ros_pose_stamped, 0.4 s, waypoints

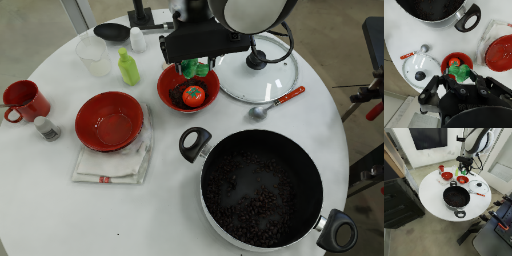R 610 -105 166, -1 0 -100, 97 23 0, 63. Camera 580 302 667, 5 -46 -89, -100 -7 -2
pose: {position: {x: 0.6102, y: -0.1054, z: 0.1656}, orientation: {x: -0.622, y: -0.783, z: 0.001, w: 0.003}}
gripper: {position: 0.0631}

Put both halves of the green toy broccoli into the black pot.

pose: {position: {x: 0.5181, y: 0.0368, z: 0.1738}, orientation: {x: -0.563, y: -0.827, z: -0.002, w: 0.001}}
gripper: {position: 0.0231}
